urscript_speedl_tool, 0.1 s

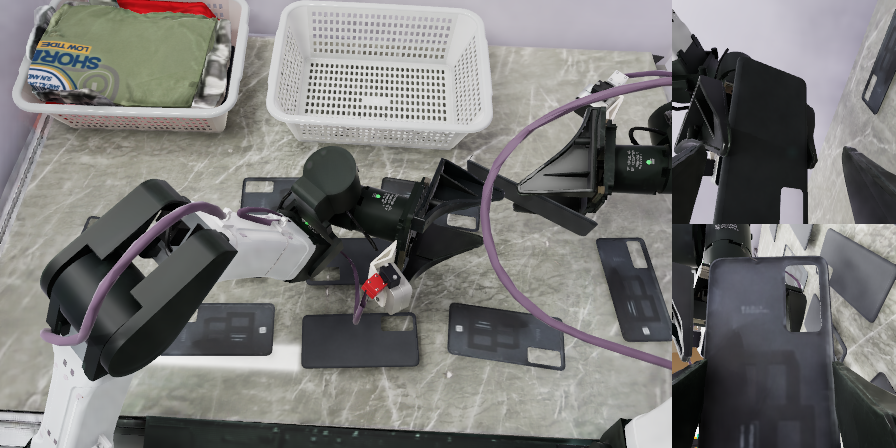R 240 525 316, -95 23 21, 28 94 22, 76. L 175 523 270, 93 -7 -37, -1 98 -22, 85. Camera 702, 0 89 46, 100 0 0

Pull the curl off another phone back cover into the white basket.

speedl(in_tool([-0.058, 0.083, -0.006, -0.19, -0.05, -0.96]), a=5) # right
rq_move(69) # right
speedl(in_tool([-0.034, 0.020, 0.019, -0.01, -0.34, -0.89]), a=5) # left
rq_move(0) # left
